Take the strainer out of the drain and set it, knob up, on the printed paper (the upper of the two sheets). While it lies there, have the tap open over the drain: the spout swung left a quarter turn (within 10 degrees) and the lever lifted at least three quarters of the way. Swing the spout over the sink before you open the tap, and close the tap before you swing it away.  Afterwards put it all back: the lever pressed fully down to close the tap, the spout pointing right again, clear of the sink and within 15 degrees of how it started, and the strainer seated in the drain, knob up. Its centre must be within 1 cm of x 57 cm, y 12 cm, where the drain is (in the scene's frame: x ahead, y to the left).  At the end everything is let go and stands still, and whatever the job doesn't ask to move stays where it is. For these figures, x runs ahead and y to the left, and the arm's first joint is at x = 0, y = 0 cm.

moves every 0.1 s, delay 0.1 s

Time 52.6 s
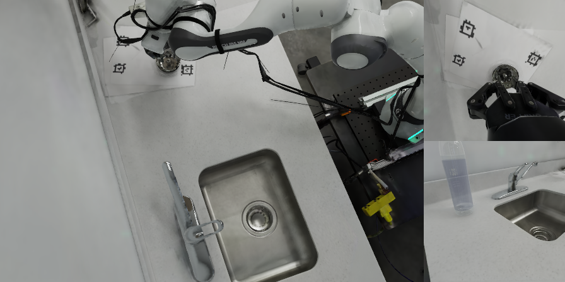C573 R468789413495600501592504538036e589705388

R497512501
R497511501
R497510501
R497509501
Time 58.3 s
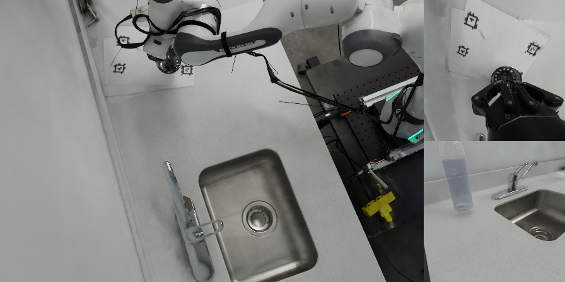C573 R470782406493600501592506538013e592696385

R510498498
R510500499
R510503499
R509506499
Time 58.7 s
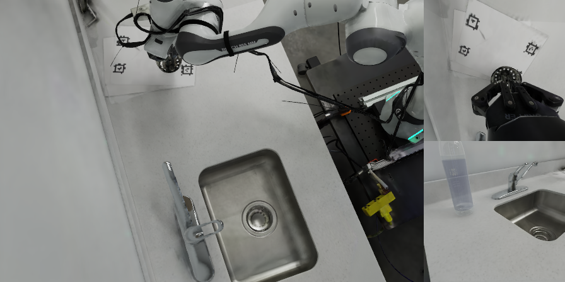C573 R471780405492600502592507539013e593693385

R506508500
R503506501
R500503501
hold
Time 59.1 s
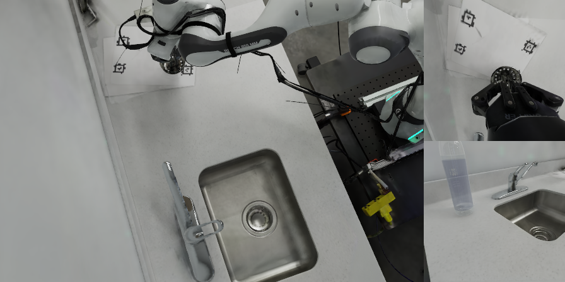C573 R473782405494600502592505538013e594692385

R497499500
R497499500
R497499500
R497499500
R497499500
R498499500
R498499500
hold
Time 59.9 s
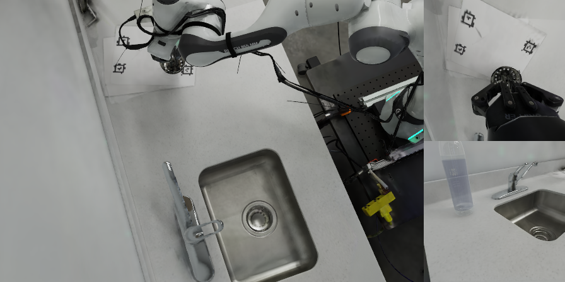C573 R473782405494600502592505539013e594692385

hold
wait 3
R507502487
R515502475
R523503463
